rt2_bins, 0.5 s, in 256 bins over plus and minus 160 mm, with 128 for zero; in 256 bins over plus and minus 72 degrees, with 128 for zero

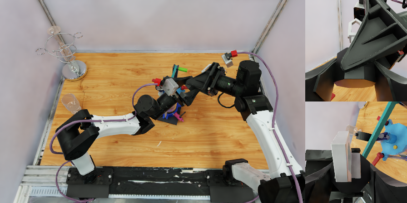R 283 -124 331, 57 78 -24, 26 -45 -85, 52. L 279 -125 334, 53 -75 40, -83 -56 3, 52. Camera -163 7 962, 50 3 -86, 2 -100 -2

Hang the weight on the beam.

0 128 127 127 128 128 128 225 129 126 126 129 128 129 27
